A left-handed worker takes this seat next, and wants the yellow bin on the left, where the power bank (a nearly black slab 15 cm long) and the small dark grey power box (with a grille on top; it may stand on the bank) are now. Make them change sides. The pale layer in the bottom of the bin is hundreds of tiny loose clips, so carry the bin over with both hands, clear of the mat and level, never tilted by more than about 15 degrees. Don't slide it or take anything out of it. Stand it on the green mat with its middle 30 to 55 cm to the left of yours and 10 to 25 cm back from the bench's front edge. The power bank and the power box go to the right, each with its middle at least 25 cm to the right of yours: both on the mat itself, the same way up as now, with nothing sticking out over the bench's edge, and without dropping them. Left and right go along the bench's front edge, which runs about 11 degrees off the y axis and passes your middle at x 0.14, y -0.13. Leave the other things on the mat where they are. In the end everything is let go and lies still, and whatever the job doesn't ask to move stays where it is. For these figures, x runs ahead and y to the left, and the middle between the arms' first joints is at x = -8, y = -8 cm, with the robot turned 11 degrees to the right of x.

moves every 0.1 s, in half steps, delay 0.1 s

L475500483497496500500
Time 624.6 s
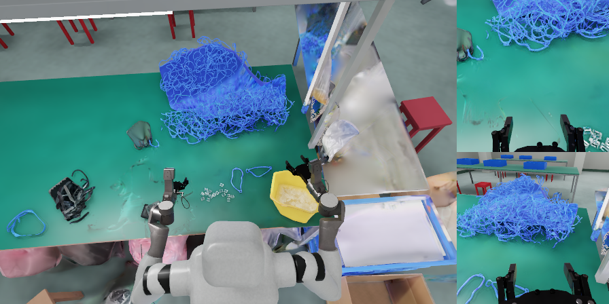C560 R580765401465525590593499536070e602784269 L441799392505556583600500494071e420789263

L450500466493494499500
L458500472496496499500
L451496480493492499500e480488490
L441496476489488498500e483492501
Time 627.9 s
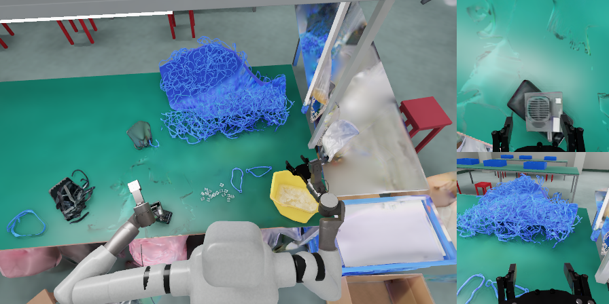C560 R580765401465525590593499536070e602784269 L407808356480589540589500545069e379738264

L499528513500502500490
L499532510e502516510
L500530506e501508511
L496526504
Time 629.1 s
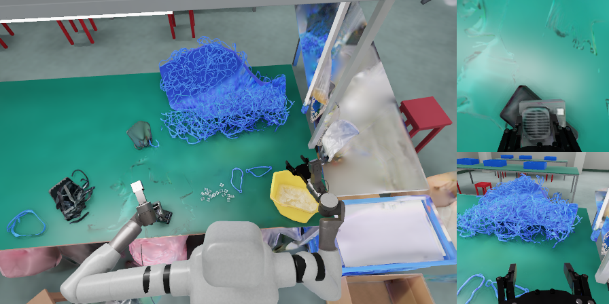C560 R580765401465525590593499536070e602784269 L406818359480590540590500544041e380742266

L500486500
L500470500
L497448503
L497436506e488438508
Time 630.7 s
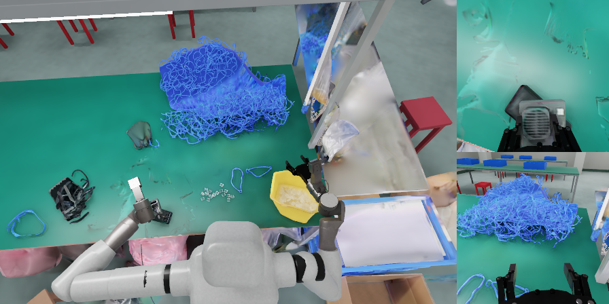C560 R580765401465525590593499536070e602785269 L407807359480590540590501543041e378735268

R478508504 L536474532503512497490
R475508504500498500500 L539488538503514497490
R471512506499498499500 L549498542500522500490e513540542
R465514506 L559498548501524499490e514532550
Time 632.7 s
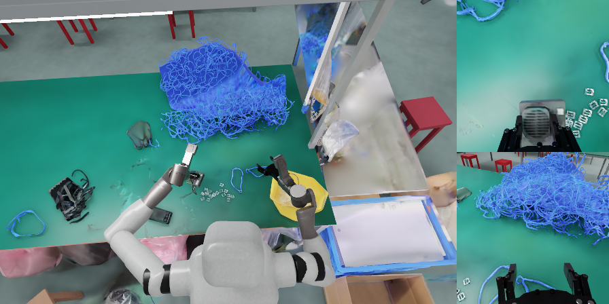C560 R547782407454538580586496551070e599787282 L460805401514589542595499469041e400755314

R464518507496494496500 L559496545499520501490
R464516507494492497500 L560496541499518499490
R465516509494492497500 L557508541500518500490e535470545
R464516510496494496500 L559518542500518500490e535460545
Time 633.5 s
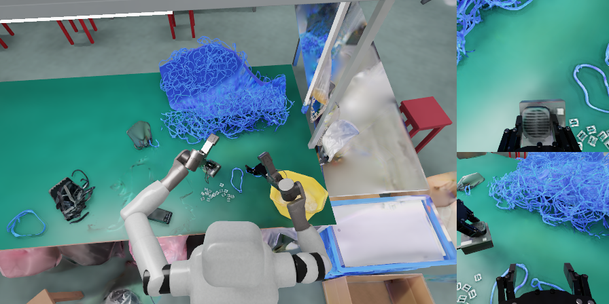C560 R534789410449546573581496559070e597787292 L481810418524589538584500446041e415747330

R482506505 L516532509e515472519
R486506504 L506522508
R486506504499498499500 L505526507501502501490
R485506502e504496514 L509526502
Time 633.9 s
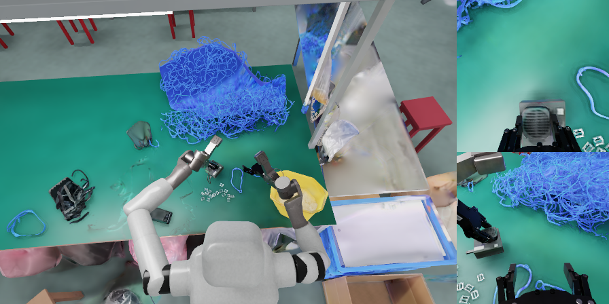C560 R530791410448548571579495561070e596787295 L483817420525589537583500444041e418744333

R487504505499498499500 L506526500
R489506503497496497500 L506522500e507490507
R490504502 L506520497e506486508
R494502500 L500510500
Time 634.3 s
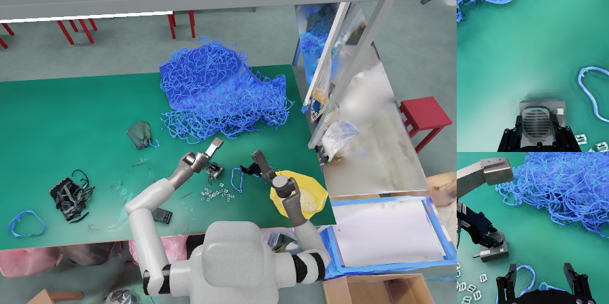C560 R527792411448550569578496562070e596786297 L484822420525589537582500443041e419744334

R493504502 L501508501
R490506502499498499500 L504512501
R487506502 L506516500499502499490
R492504503499498499500 L504514498
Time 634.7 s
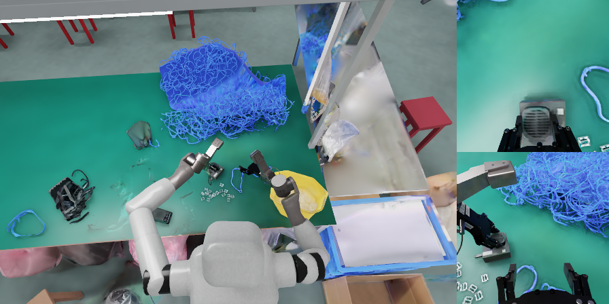C560 R526793411447551568577496563070e596786298 L484823420525589537582500443041e420743334

R496502502 L501508499499502501530
L503504500500500500530
L504502498500500500527
L503504497500500500508e502490504
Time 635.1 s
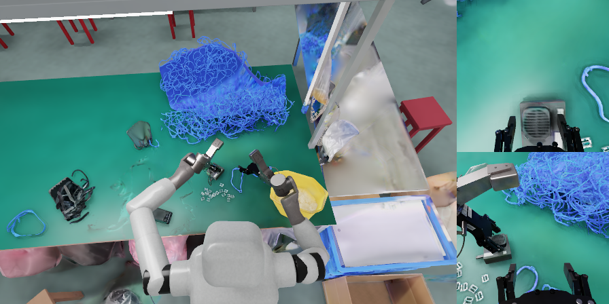C560 R525793411447551568577496564070e596786299 L484824421525589537582501443065e421743335

L503504494e502490504
hold
hold
hold
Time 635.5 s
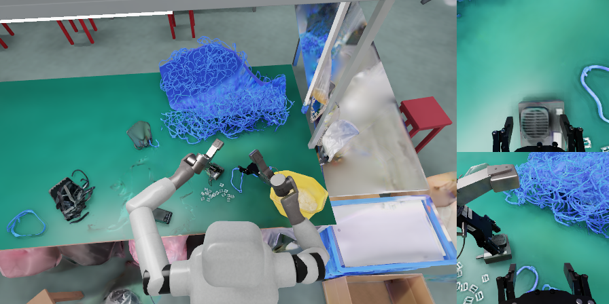C560 R525793411447551568577496564070e596786299 L485825420526589537582500442070e420742335

hold
R487506502 L495472493
R476510503499498499500 L490442488
R472510501 L488430489
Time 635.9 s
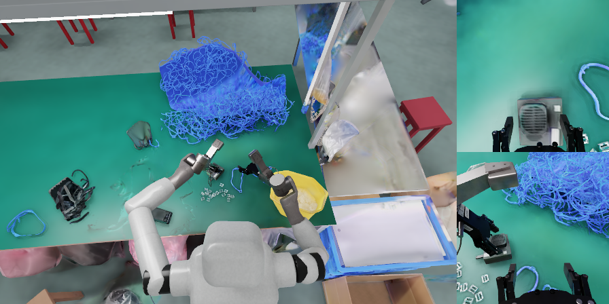C560 R524794411447552567577495564070e595786300 L484822419525590536582500443070e419741334

R468510506497496497500 L475446477501510499500
R461516508496494496500 L459464462503520500500
R461514508497492497500 L447476460501520501500
R461514505494492497500 L450488454501522501500e445456466
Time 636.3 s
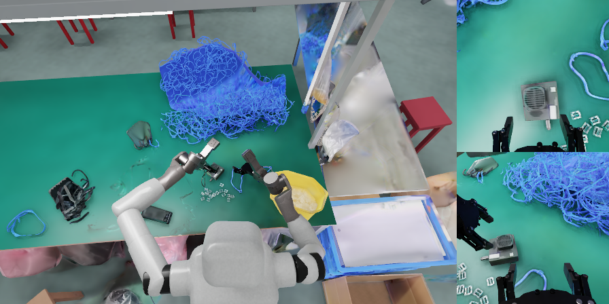C560 R517797412446554564574495567070e592786304 L478812413529589535576500435070e409735330

R459516506493492496500 L445494453501524501500e444458460
R458514508494492495500 L441500452502524504500
R459514509494490495500 L444502455501524501500
R456514506494490495500 L445504450503526500500
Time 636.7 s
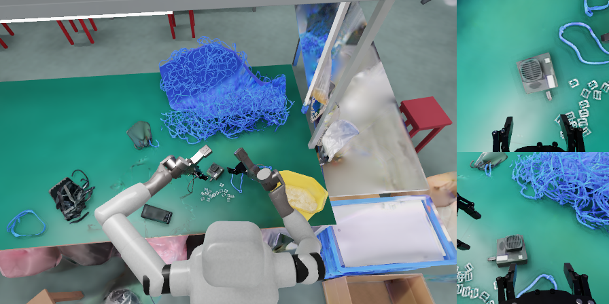C560 R509801413444559558570497571070e588784310 L468811404534589530564502423070e399729322

R461512508494492495500 L443506453501522501500
R456512506493490496500 L445508450501524501500
R455512508494490495500 L445506450501526501500
R458510508494490495500 L447506452501522501500
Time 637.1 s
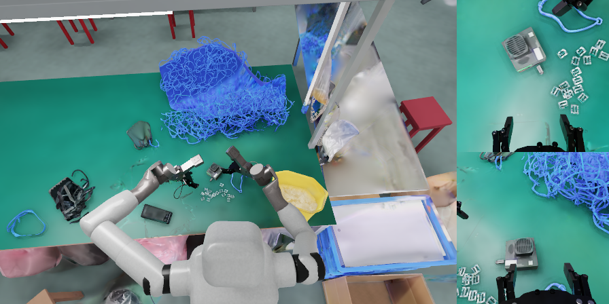C560 R501804414443564551565498576070e584782317 L458812394538589525548504412070e391725313

R459510506494490495500 L447504452501522501500
R462512509496492496500 L447506449500526500500
R462512506496492496500 L445506453500524500500
R468514506496494496500e484482526 L445504453501522501500e476506449
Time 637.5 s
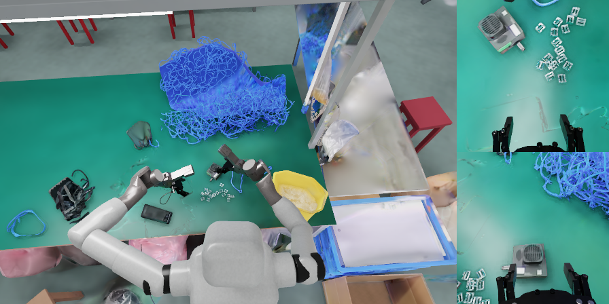C560 R493807415442568544560499580070e580779324 L448814384542589518530505405070e385723304

R475512507 L445504450503524500500e478508447
R480514507499496499500 L452504451501524499500
R482514505 L448504450501524501500
R485514505 L445502450503524500500
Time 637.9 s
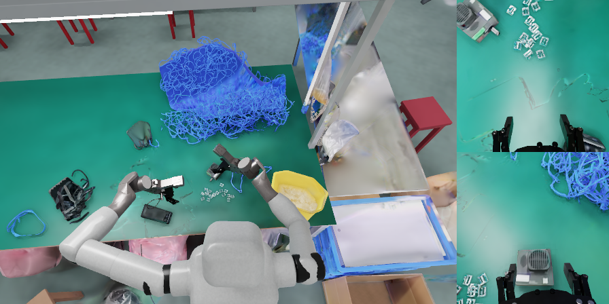C560 R489811416442570541558500582070e577776327 L437814374544589512512507401070e381723295

R486512504499498499500 L447502452501522499500
R492510503 L447506452501522501500
R494506503 L447506452501524501500
R496506502 L451506453500522500500
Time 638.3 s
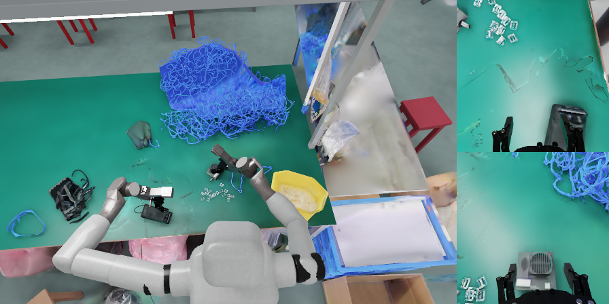C560 R487813417442571540557500582070e575776329 L427815364545589505493509401070e379723287

R496504502 L468504473500512500500
L476506478501510501500
L476506476501512501500
L475506474500510500500
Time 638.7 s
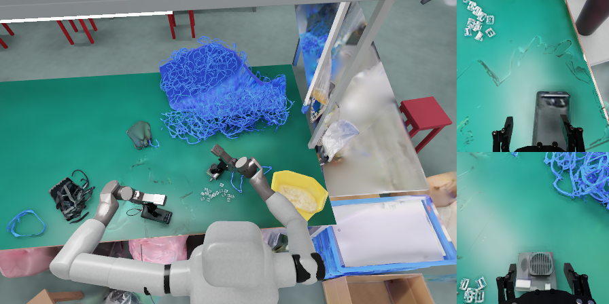C560 R486814417442571540557500582070e575776329 L421816358545589501482510402070e378724283

L481508480500508500500
L484510482500506500500
L488510484499506499500
L488510486499506499500
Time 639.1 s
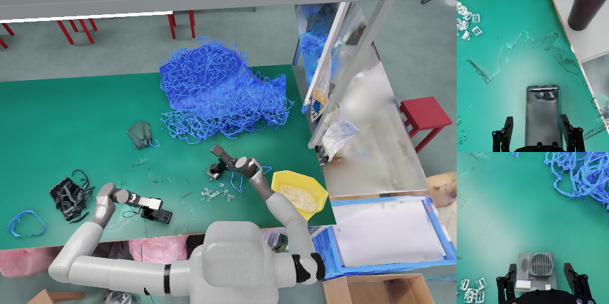C560 R486814417442571540557500582070e574776329 L417817354545589499476511403070e378724281

L492512488
L495514490
L498516490500502500500
L498510493
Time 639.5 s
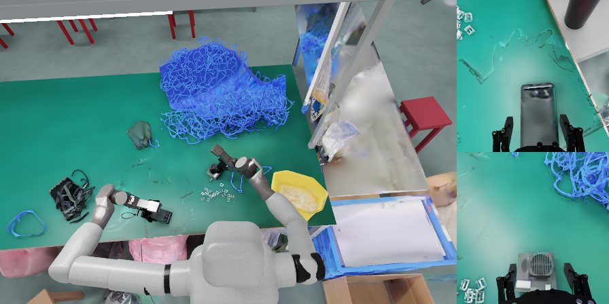C560 R486814417442571540557500582070e574776329 L416819353545589498474511404070e378724281

L500504494
hold
hold
R500514503500500500486 L506514497
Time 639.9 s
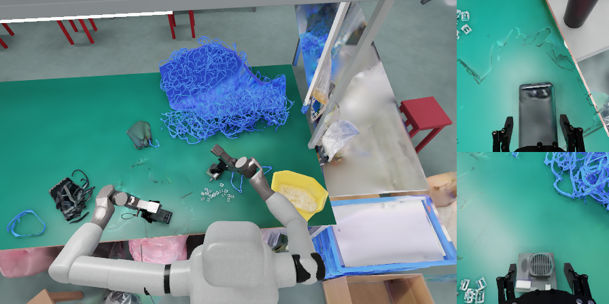C560 R486814417442571540557500582070e574776329 L416820352545589497473511404070e378724281

R500526508500500500486 L508528497
R498536509500500500490 L510538495
R490536508 L511538497
R489534506 L511534497
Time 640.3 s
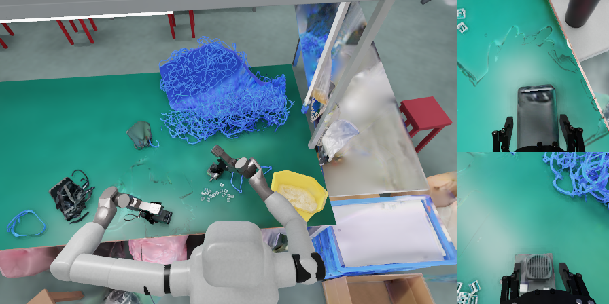C560 R486818419442570541557499582056e573776329 L417825352545589498474511404070e378725283

R490530505 L510530498
R493522505 L507524498
R494518503 L504520498
R496510502499500499460 L501512499500502500460
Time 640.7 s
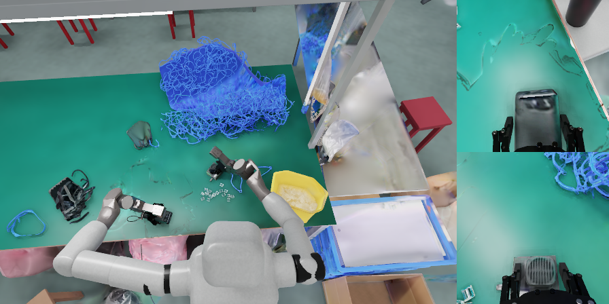C560 R484824420442571540557500582056e570776329 L419831352545589498474511404070e379726286

R500504500499500499460 L501506499500502500460
R500498500500500500460 L501502499500500500460
R499498499500500500460 L501502499499500501460
R500500500500500500460 L501502499500500500460
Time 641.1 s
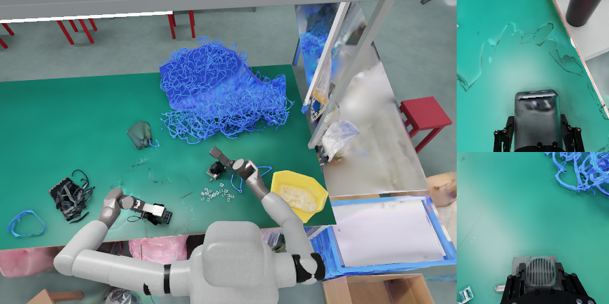C560 R484825421442571540557500582044e570776329 L419831352545589498473511404066e379726287

R500484500 L501486499
R500468500 L501472499
R499446501 L502450504
R499434504 L502434513
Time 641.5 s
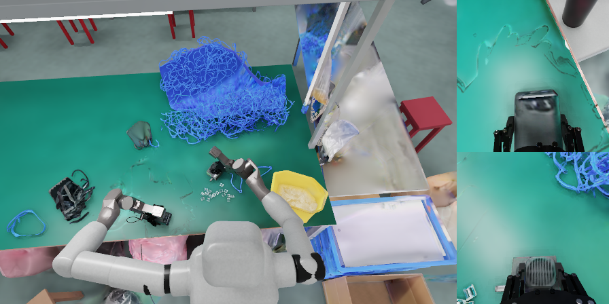C560 R484822420443572539557500582044e570775330 L419829350544589496473509404066e379725285

R497452506 L502454513
R497478506 L502478513
R500494503 L502492507
R501496501 L502492507
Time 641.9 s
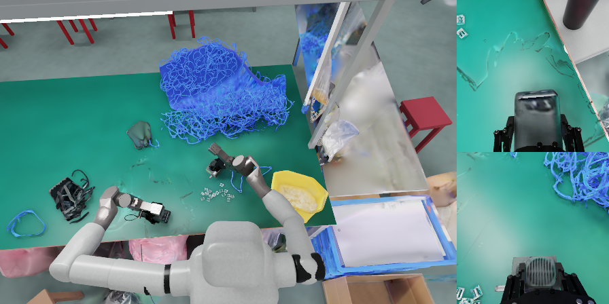C560 R483815420443571540557499582044e571774331 L419823351545589497473510404066e378724282

R501496501 L502494507
R500496500 L502494507
R499496501 L502494504
L502496504
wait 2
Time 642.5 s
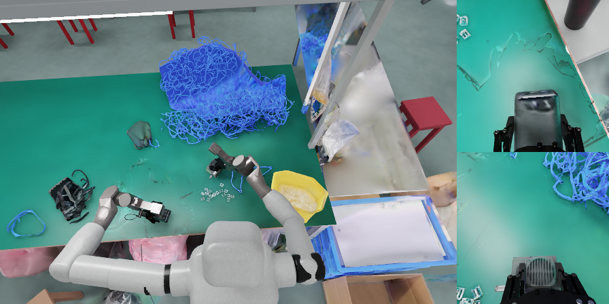C560 R483815420442571540557500582044e571774331 L419822352545589497473511404066e378724282

hold
R525482512500506500490 L517484502
R549466520500510500490 L534468501500496500490
R565472529501512501490 L553472505500496500490
R569488531501514501490 L558488504500496500490
R568500526500514500490 L560496503501496499490
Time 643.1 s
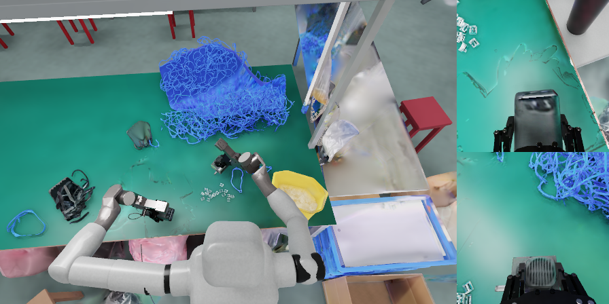C560 R493810425445571544562500578044e575774331 L426818353544590498476510403066e378724281

R568506524500512500490 L561500501501496499490
R569508525500512500490 L561506501499496499490
R568508524499514499490 L561508499499496499490
R566508525499514499490 L561508499500496500490
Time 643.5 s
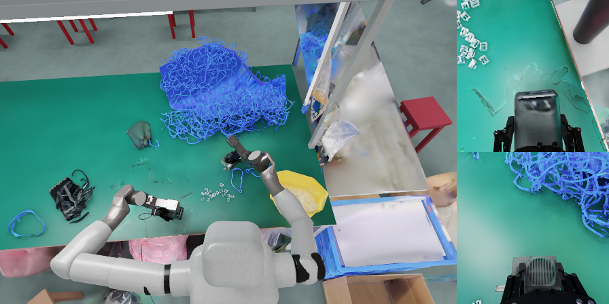C560 R506810430449571549569500573044e581774329 L437818354545589501481511402066e379724284

R569508525500514500490 L562506497500496500490
R571510526500514500490 L562506497499496499490
R571508524499512499490 L561504499499496499490
R572506525499514499490 L562502500500496500490
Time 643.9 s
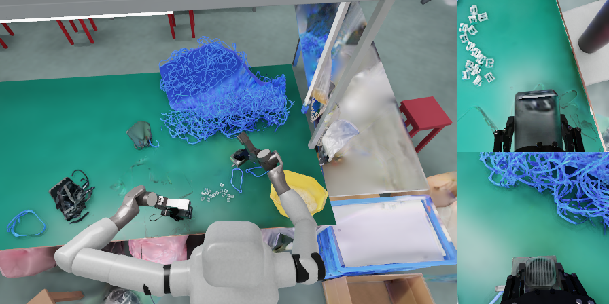C560 R520811435453571553575500566044e585774328 L449819354545589503486510402066e380724289

R569502525500514500490 L561500499500496500490
R569500522500514500490 L561498496500496500490
R572502522500514500490 L562498497500496500490e511518529
R572502522500514500490 L561498499499496499490e511520529
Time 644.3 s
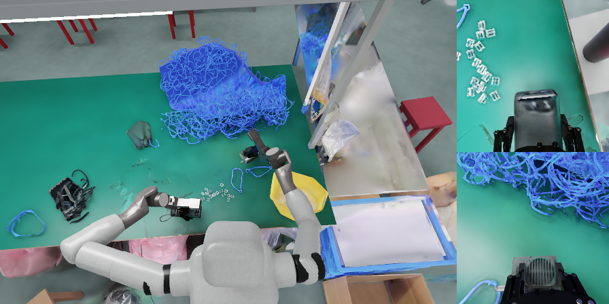C560 R533811440458571557581500559044e588773327 L460819355544589505491511401066e381725295

R572500522499512499490 L564496498499496499490
R572498522499512499490 L562496497500496500490
R571494524501514499490 L562494497500496500490
R572496522501514499490 L559502497
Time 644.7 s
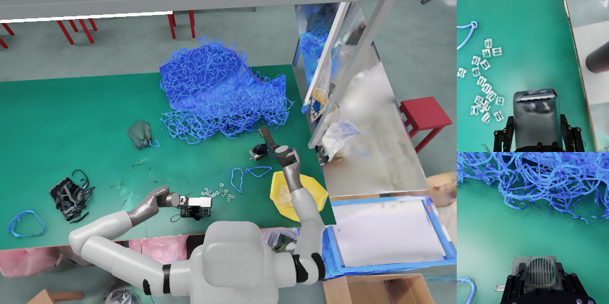C560 R547811445464571560586500551044e591771327 L472818356544589507495510401065e384728302

R573500521500514500490 L561510499501498499490
R572500522500514500490 L558514496500496500490
R568512521500514500490 L548526495500496500490
R563522520500512500490 L538532497
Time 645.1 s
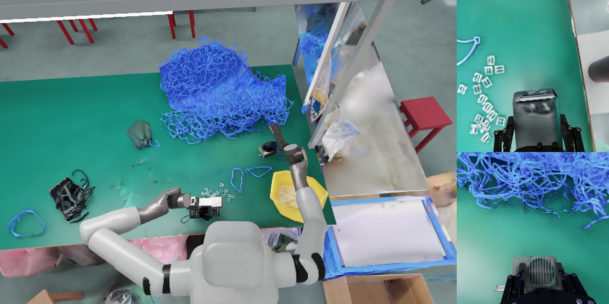C560 R561811449470571564590500543044e594770327 L483820356544589509499511401065e389731309

R559528516500510500490 L525536496
R537516510500506500490 L514522496497498500490
R522520506499504499490 L508520497
R516524506 L507520498
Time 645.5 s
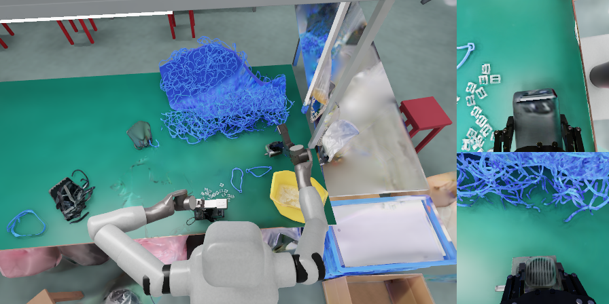C560 R570815452473571566593500537044e594769328 L487825356544589509500510400065e392734313

R513526504499504499490 L507518498
R507524501 L506518497e503518500
R504520501 L503518497e503516497
R506520500 L501516499
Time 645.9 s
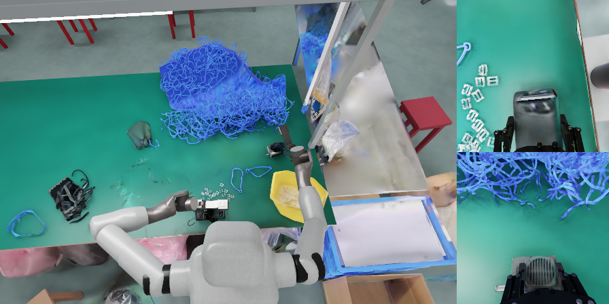C560 R573819453475571566593500536044e594769328 L488828356544589509500510400065e393736314

R501514499 L501510499
R499514499 L500512500
R497516500 L500514500
R499518499 L500516500
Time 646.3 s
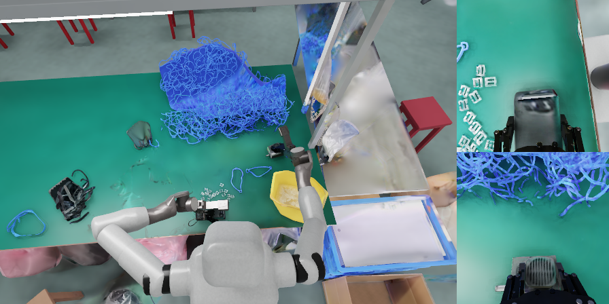C560 R573822453475571566594500535044e593769329 L489829356544589509501510400065e393738314

R499514499 L499514499
R500508500500500500527 L499510499501500501514
R499504499500500500526 L499508499501500501506
R499504499500500500523 L500506497500500500505
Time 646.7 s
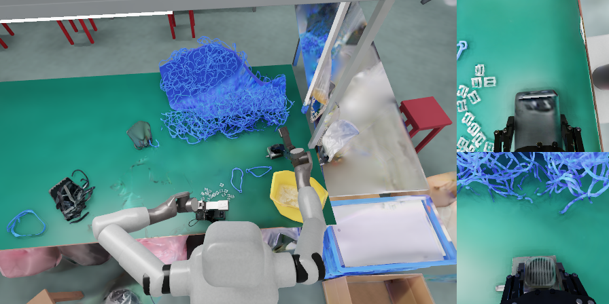C560 R573824453475571566594500535055e593769329 L489831356544589510501510401067e393738314

R500506497499500499506 L498506496
R500506497 L500506494
R498506496 L498506496
R500506497 L500504497
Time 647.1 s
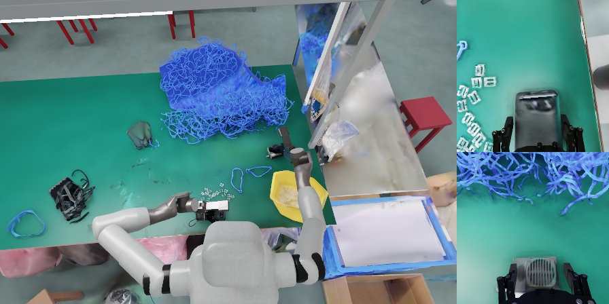C560 R573824453475571566594500535069e593769329 L489831356544589510501510401070e393739314

R499504499
hold
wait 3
R506474487 L496486499
R510446477 L491474498
